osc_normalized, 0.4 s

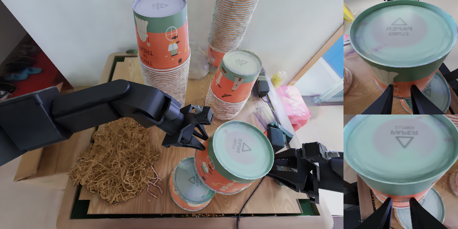R 304 -194 236, 29 75 -60, 94 -35 1, 25. L 359 -54 244, -28 -76 -58, -93 36 -2, 25. Base. Camera 220 24 609, 52 0 -85, 0 -100 0

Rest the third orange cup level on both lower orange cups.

[0.007, 0.010, -0.121, 0.014, -0.007, 0.000, 0.49, 0.006, -0.001, -0.142, 0.003, 0.016, 0.007, 0.50, 0.000, 0.000, 0.001]
